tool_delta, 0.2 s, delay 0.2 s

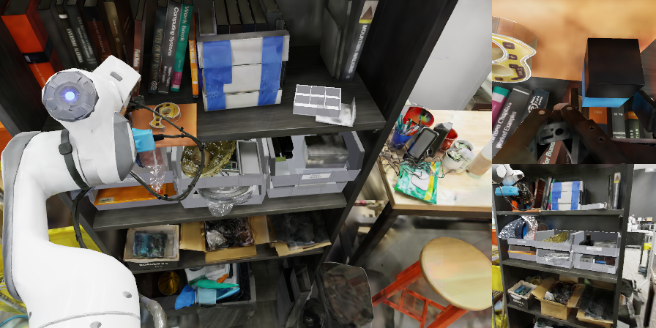R -299 501 577, -19 68 70, -97 -2 -25, 58. Camera 1053, 1 77 63, 100 -1 0

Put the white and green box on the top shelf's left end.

R496502474501499499505
